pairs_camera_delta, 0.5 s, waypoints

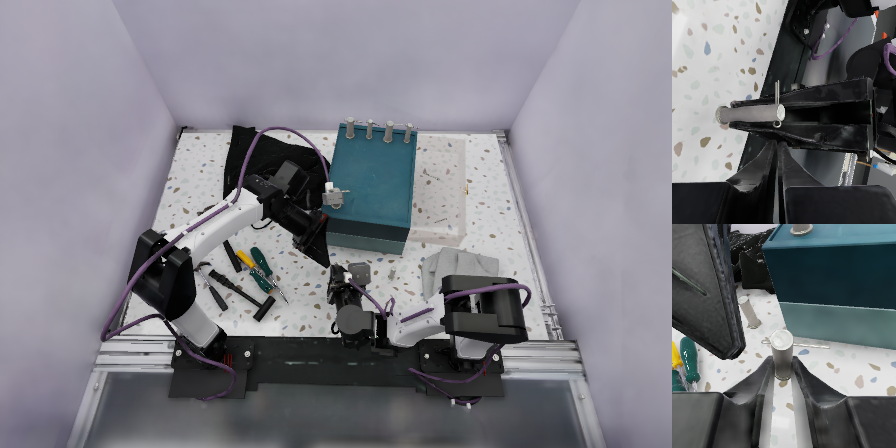R 2 105 908, -18 -84 52, 97 -5 24, 13. L -21 85 871, 78 55 29, 26 14 -96, 0. Camera 979, -1 -50 -87

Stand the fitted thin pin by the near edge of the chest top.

R: position x=+39 y=-120 z=-6 rotation rx=-9.2 ry=+9.5 rz=+5.9 grip=-13 | L: position x=-48 y=-35 z=-40 rotation rx=+1.0 ry=-0.3 rz=-0.1
